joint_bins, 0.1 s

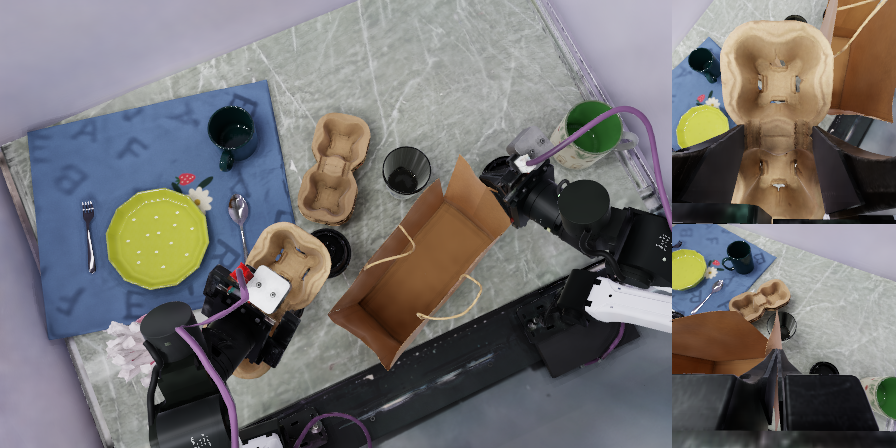R joints 39 53 75 -47 16 7, 229 -169 358, 85 34 -40, 37 -93 1, 3. L joints -7 70 108 -85 40 35, 195 187 402, 45 -71 -54, -85 -53 -2, 70. Camera 66 139 1309, 20 -8 -98, -42 -91 -1

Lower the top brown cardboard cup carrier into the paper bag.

128 128 128 128 128 128 5 128 127 127 129 128 128 161
